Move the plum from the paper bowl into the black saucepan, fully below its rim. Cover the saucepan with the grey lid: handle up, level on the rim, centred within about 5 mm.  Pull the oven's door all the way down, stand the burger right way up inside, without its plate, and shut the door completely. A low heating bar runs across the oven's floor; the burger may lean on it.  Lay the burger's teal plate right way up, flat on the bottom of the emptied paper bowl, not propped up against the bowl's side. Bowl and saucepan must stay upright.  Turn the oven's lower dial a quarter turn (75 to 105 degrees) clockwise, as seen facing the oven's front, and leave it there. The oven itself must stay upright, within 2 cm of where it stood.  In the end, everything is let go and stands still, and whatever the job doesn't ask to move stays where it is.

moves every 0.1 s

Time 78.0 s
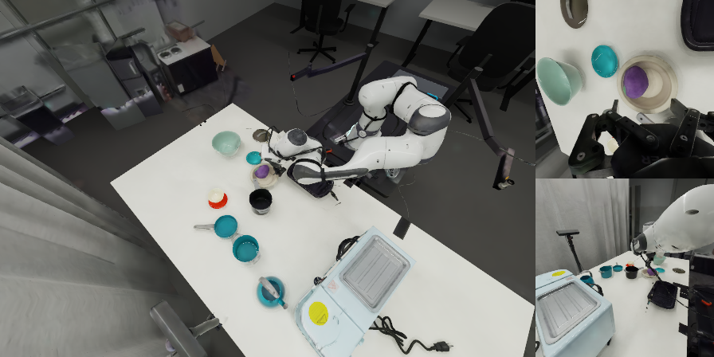C558 R498719400469591526567541438088e635635374

R500501507503498501500
R500500503
hold
R502499498
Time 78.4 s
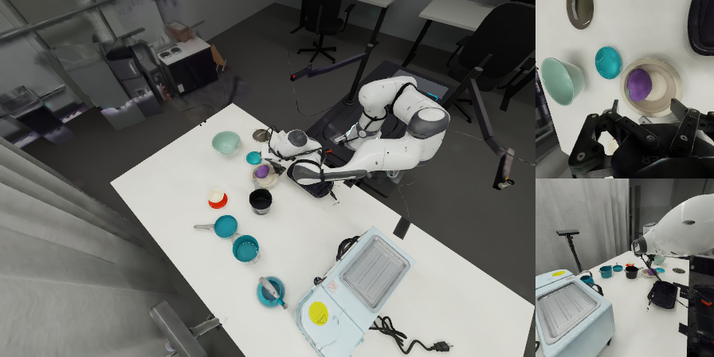C558 R498719402468590528568543441088e635637374

R502499498
R502499499
R501499499
hold
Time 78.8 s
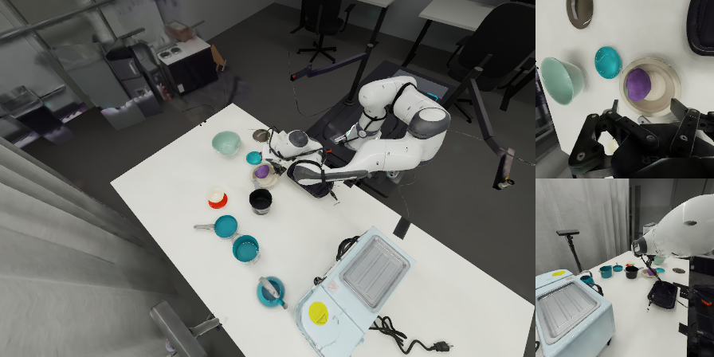C558 R498719401467590528568543441088e636637374

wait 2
R496512504499497499500
R493526509499494499500
R492531511500494499500
R489538515500494499500
